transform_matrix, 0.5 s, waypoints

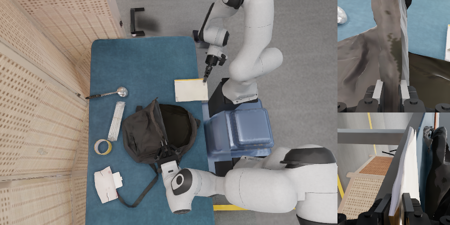R 172 -332 13, 38 89 -26, 10 24 97, 9. L 448 82 210, 17 -84 -52, -97 -23 5, 11. Camera 430 183 1195, -1 -25 -97, -100 6 0
right matrix: -0.921 0.101 0.377 0.172 0.390 0.239 0.889 -0.332 -0.001 0.966 -0.259 0.013; gripper: 0.009
left matrix: 0.165 -0.971 0.171 0.448 -0.493 -0.231 -0.839 0.082 0.854 0.054 -0.517 0.210; gripper: 0.011

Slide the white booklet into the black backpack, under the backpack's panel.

right matrix: -0.919 0.102 0.381 0.192 0.394 0.238 0.888 -0.325 0.000 0.966 -0.259 0.133; gripper: 0.000
left matrix: 0.166 -0.971 0.170 0.448 -0.493 -0.231 -0.839 0.082 0.854 0.055 -0.518 0.210; gripper: 0.000
